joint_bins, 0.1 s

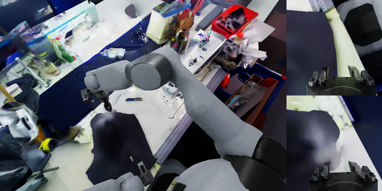R joints -133 -90 48 58 101 -35 -45, 598 -121 31, 0 0 -100, 88 -47 0, 49. L joints -64 -83 118 -136 -86 31 -4, 204 84 40, -1 0 -100, -93 37 1, 51. Camera 204 14 852, 31 -36 -88, -76 -65 0

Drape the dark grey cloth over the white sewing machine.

127 130 131 128 125 126 129 141 129 128 129 129 129 128 127 141
